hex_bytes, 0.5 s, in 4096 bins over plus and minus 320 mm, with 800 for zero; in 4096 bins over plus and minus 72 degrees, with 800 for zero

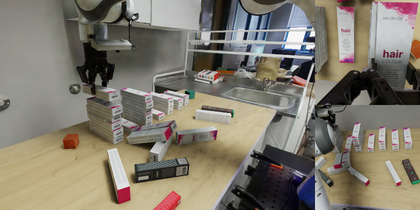R -213 173 604, -1 100 -1, -61 -1 -79, 45. Camera 365, 1 35 94, 100 -2 0

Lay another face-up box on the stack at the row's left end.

7FC801805800800807EFE
